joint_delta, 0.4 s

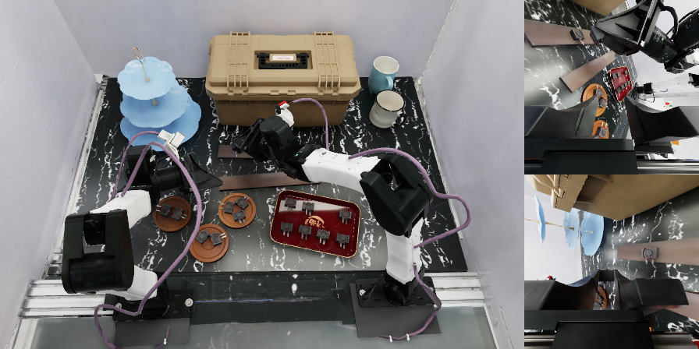R joints 43 113 73 11 7 63, 407 75 118, 74 49 -47, -4 -66 -75, 30. L joints 3 85 33 15 64 -24, 289 155 121, 38 -89 -25, -41 -41 82, 54. Camera -164 50 946, 49 -3 -87, -5 -100 0

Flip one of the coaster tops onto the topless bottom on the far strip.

R520548662241627365489 L446413531192424824501
